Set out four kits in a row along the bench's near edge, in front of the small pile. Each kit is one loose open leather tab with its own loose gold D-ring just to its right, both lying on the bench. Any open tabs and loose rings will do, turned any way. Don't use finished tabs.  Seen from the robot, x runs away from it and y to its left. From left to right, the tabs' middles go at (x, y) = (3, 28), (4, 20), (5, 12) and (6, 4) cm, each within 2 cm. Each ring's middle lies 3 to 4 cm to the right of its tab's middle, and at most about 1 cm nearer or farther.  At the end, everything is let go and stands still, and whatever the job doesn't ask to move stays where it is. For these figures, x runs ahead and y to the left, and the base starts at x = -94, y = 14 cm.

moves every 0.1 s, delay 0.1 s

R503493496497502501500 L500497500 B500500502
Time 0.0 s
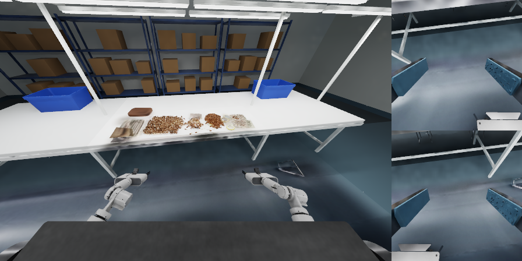C540 R609702367499568573600502500094e613647240 L400703364498569573600502500094e396647237 E500539

R505490488492504501500 L501491502
R512475481489505501500 L501484502
R516463474487506502500 L500478502
R520455470486507502500 L500473502
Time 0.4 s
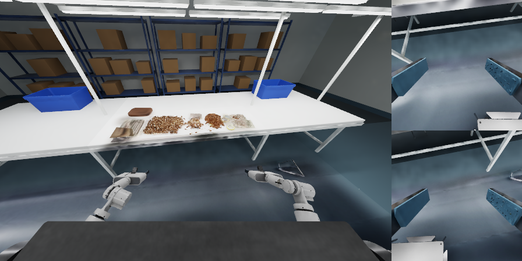C540 R612693362501576565600504494094e615645243 L399699364497569572600503501094e396647237 E500539

R524456467482506503500 L501470503
R513471481492504501500 L501479503
R516467482494504497500e685342565 L501478502e496504505
R527461462486505498500e643328566 L501471502e494508508
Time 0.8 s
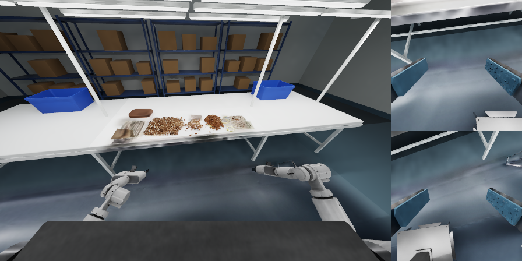C539 R608675357500584555599508489094e642622258 L395689364497569572600503501094e391643238 E500539

R555450444479512498500e601337547 L501469503
R574439437476518497500e567360517 L501469502
R565438446479517498500e536400496 L500472502
R534444468487510500500 L500474502
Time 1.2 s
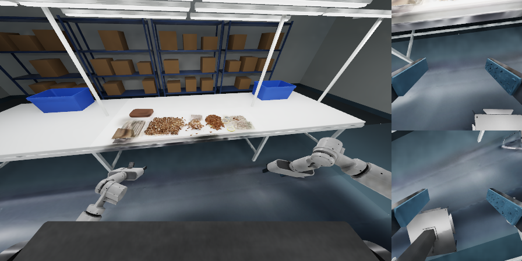C539 R626653338506595531596503472094e670581270 L395677364498569572600503501094e389641241 E500539

R515466480490506501500 L501481502
R510479486491505501500 L501485502
R505490495495503501500 L501492502
R502498499e499492502 L501495502
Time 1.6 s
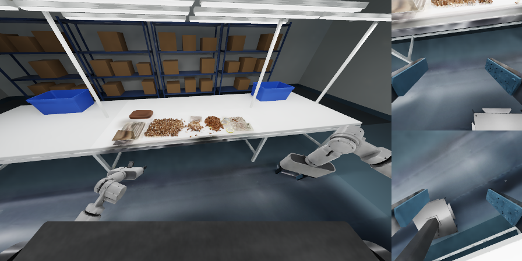C539 R629649332506598520594501466094e672574269 L394678364497569572600503500094e387642241 E500539

Re500494501 L501497502
L501497502
L500497502
L500498501
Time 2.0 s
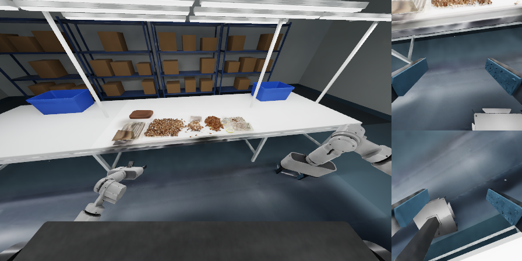C539 R629648332506598519594501466094e672572269 L394677364498569572600503500094e387642241 E500539

Le502495499
B504502501
Le498501502 B509504503
Le498504502 B514506504
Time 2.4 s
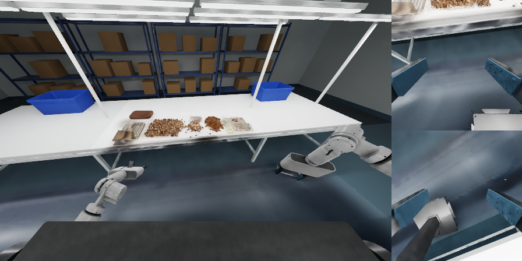C539 R629649332506598519594501466094e672572270 L394678365498568573600503500094e387642241 E500539

R500502500 L500502500 B517507505
B518508506
B518508506
B517508506
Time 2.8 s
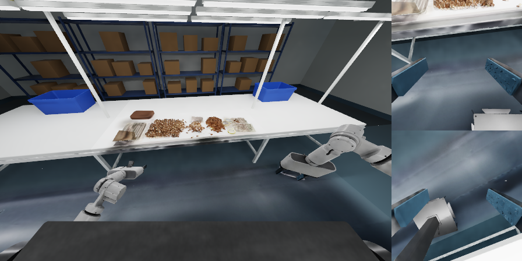C539 R633646332506598518594500465094e675569269 L398674366498569573600503500094e390639242 E500539

B517508506
B517508506
B518508506
B518508506
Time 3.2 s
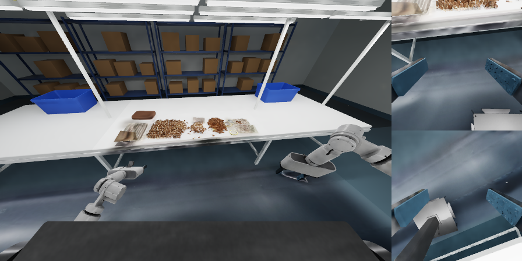C539 R631651331506598518594500465094e673574268 L396679365498569573600503500094e388644241 E500539

B518508506
B518508506
B518509506
B518509506
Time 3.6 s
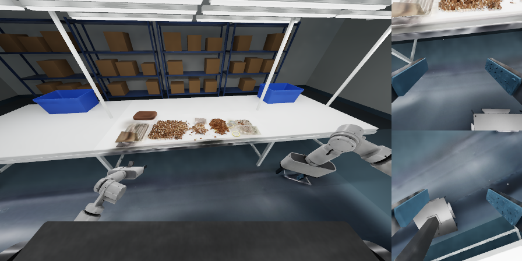C539 R629650331506598518594500466094e672574269 L394679363498569573600503501094e387643240 E500539

B518509506
B518508506
B517508506
B517508507
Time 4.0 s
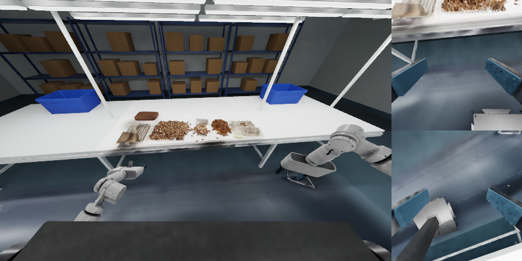C539 R630646333506598518594500465094e672570270 L395675367498569573600503500094e387640243 E500539

B517508506
B518508506
B518508506
B518508506
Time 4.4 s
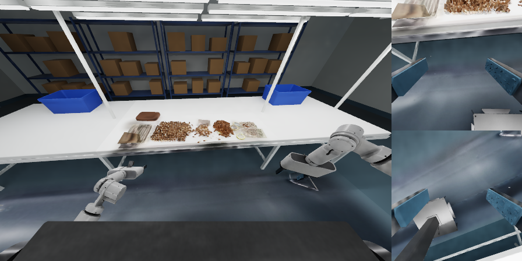C538 R630647332506598518594500466094e673570269 L395675364498569573600503501094e388640241 E500539

B518508507
B518508506
B518508506
B518508506
